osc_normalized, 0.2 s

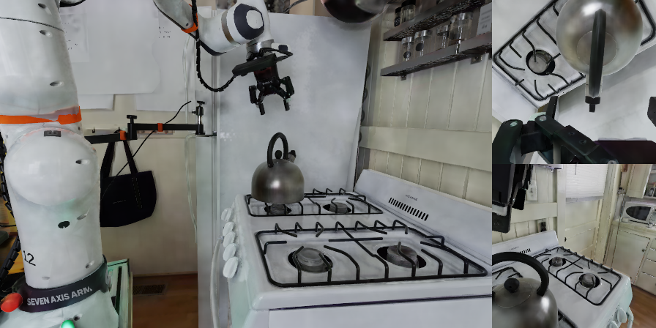R 559 235 325, 32 4 -95, -53 84 -14, 88. Camera 127 -488 293, 41 90 -17, 91 -41 2

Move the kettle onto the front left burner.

[0.003, -0.001, -0.001, 0.000, 0.000, 0.000, -0.99]
